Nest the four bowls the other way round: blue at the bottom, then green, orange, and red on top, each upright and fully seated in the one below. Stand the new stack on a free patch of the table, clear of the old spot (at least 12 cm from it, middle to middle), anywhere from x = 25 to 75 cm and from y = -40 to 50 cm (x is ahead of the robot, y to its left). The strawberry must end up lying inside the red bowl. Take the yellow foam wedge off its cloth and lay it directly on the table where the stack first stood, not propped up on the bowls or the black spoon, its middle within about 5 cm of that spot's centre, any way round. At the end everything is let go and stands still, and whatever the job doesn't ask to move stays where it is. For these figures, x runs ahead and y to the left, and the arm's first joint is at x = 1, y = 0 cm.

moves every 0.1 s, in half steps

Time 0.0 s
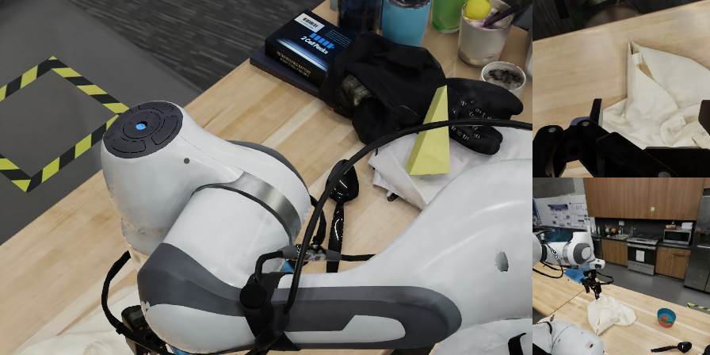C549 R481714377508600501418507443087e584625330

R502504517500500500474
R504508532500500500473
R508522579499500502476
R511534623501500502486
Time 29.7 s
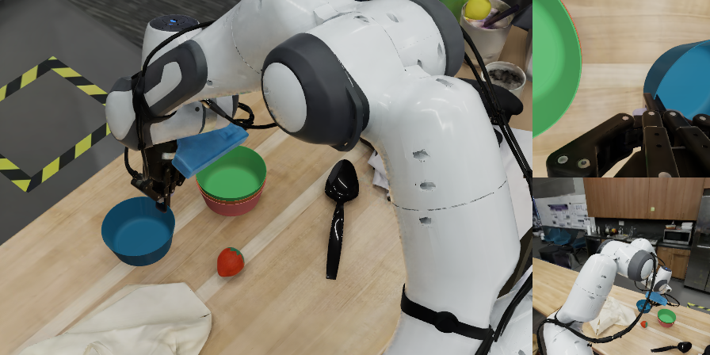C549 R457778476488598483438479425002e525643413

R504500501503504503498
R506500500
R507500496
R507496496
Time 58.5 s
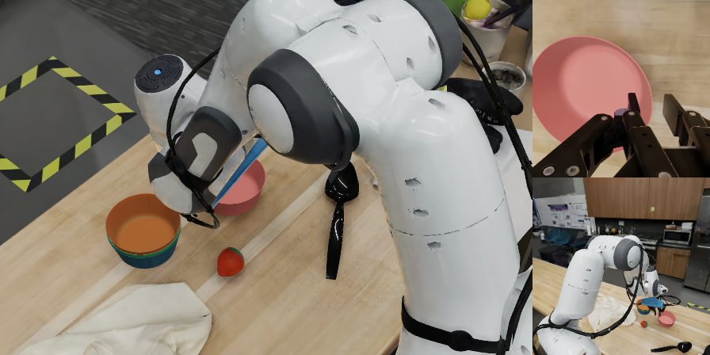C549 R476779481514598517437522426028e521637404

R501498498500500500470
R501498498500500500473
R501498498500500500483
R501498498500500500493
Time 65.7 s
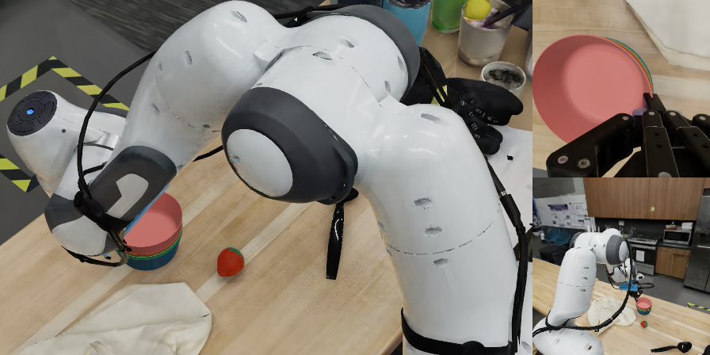C549 R443770452517597515438523425002e513635393

R482516520510500501528
R482510520510500501528
R485498519510502501526
R485484519510502501516
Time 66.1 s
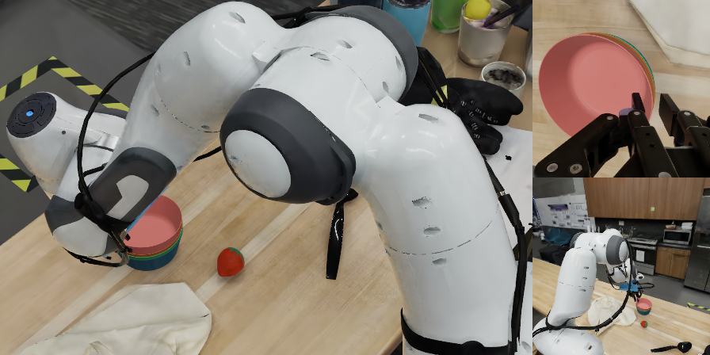C549 R443770453516597517438523425026e513635393

R503470513508500500507
R524456511504500501500
R571462506499500504540
R615474497494500507540
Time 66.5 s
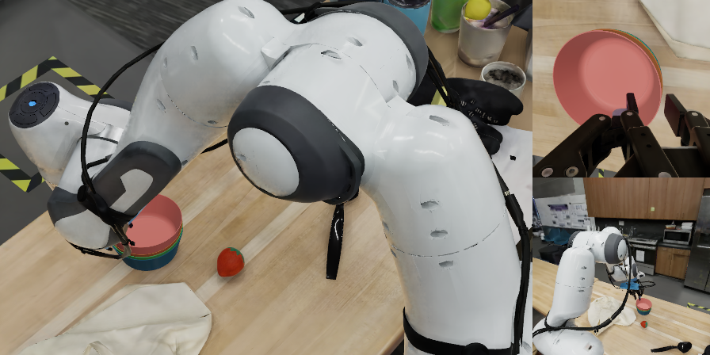C549 R445765455515597518437524426037e516632391

R651488490484500512537
R671496485478498519528
R673496480478498521519
R667494478480498522510
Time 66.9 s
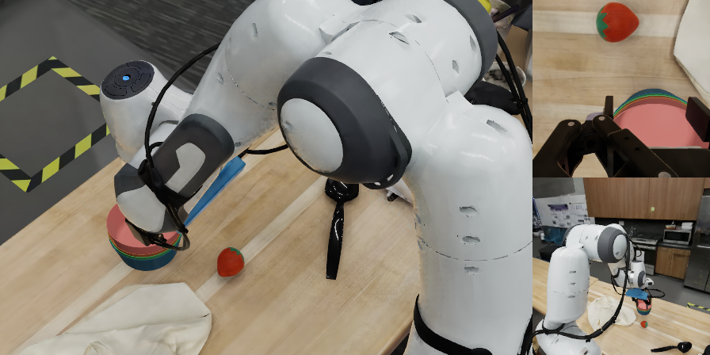C549 R466766455510599509436513425069e527626390

R633506473485498519500
R602518475488498515500
R556530477493496513500
R523536483496496509500
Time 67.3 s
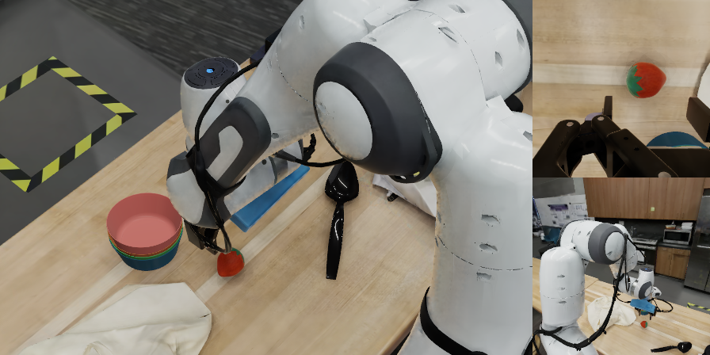C549 R485768453503600501435503424070e535622388

R503526490498498508500
R493516496500498506500
R491510502
R493506504
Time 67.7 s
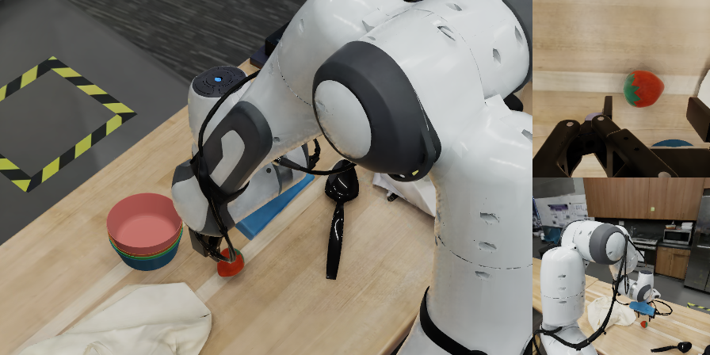C549 R486771451502600500435501424070e535622388

R495506505
R495506505
R497506505
R497506503
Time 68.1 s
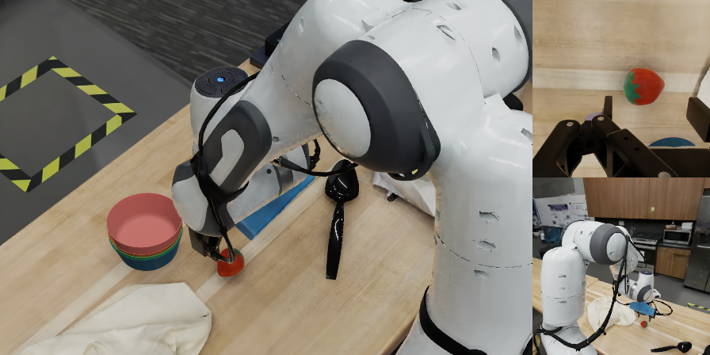C549 R486771452500600501436500423070e535622389

R498504501
hold
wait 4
R499516502
R501534502
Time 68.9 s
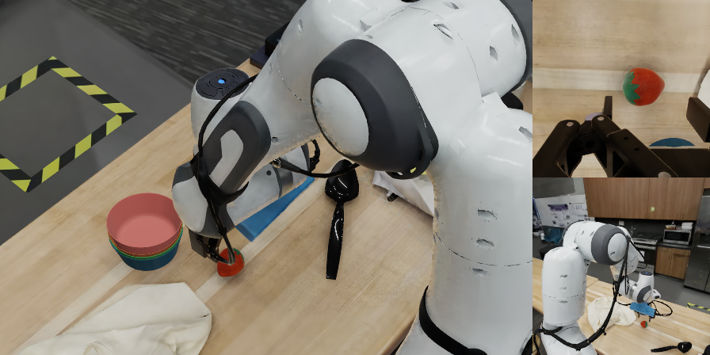C549 R486772452500600501436500423070e535623390

R501560502
R502578501
R503576503
R503566505
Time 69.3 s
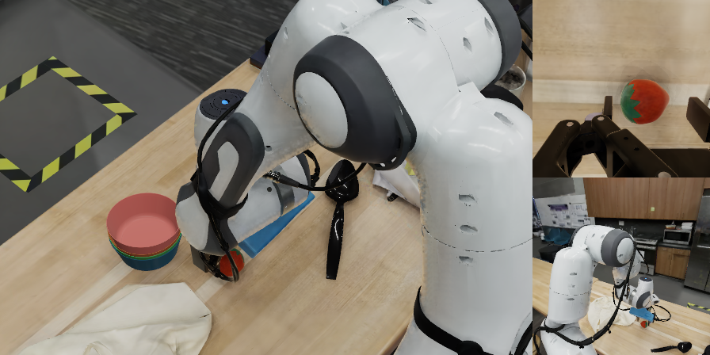C549 R486781451499600500436499423070e531627395

R501542511
R501522513
R501508513
R501502511
